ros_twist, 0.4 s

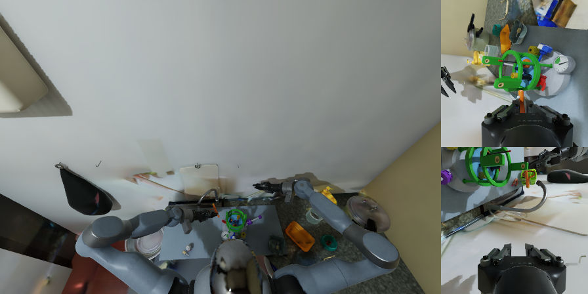R 525 -210 355, 42 74 -53, 10 54 84, 27. L 400 46 252, 24 -79 -57, -23 52 -82, 11. Camera -41 38 1313, 70 -3 -72, -5 -100 -1

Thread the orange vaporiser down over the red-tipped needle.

right_twist: {linear: {x: -0.062, y: 0.091, z: 0.083}, angular: {x: -0.16, y: -0.41, z: 0.56}}
right_gripper: {position: 0.027}
left_twist: {linear: {x: -0.058, y: -0.023, z: 0.029}, angular: {x: -0.18, y: -0.61, z: -0.34}}
left_gripper: {position: 0.000}
